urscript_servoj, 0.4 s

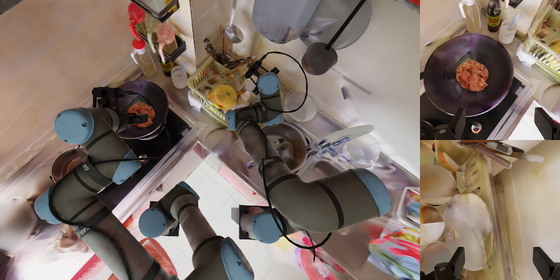R joints -71 -101 -110 -29 69 -35, 674 -245 229, 59 -17 -79, 56 -62 55, 87. L joints -45 -54 -109 -86 72 40, 375 294 426, 47 0 -88, 2 -100 1, 88. Camera 96 -1 1095, 29 1 -96, 4 -100 0
servoj([-1.2471, -1.7620, -1.9112, -0.5045, 1.2125, -0.6144]) # right
rq_move(0) # right
servoj([-0.7932, -0.9509, -1.9067, -1.4999, 1.2613, 0.6901]) # left
rq_move(0) # left

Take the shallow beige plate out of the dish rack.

servoj([-1.2521, -1.7668, -1.9047, -0.5152, 1.2227, -0.6130]) # right
rq_move(116) # right
